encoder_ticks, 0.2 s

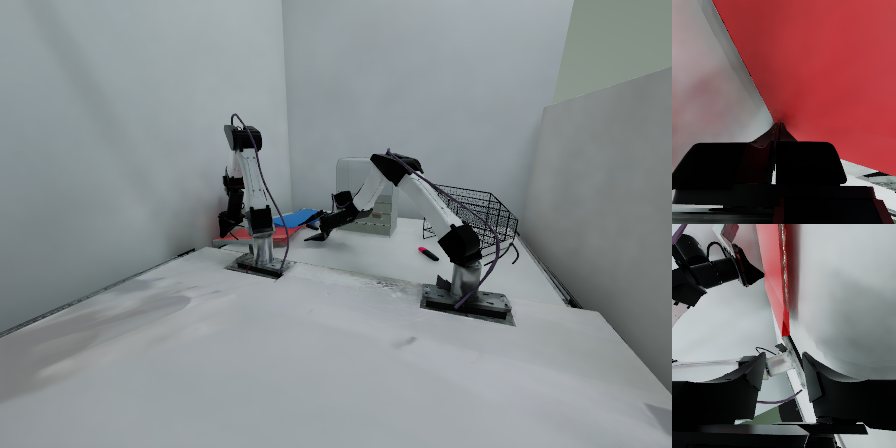R joints 54 140 86 27 -39 75, 196 252 60, -17 92 -35, 0 -36 -93, 56. L joints 58 107 58 -28 -11 58, 151 613 19, -3 29 -96, -6 -96 -29, 0. Camera -700 -224 399, 89 34 -29, 36 -93 0
2660,3644,3028,2359,1601,2902,56,2708,3266,2709,1733,1920,2703,0

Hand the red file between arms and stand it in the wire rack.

2659,3643,3033,2391,1610,2903,56,2708,3266,2709,1733,1920,2703,0
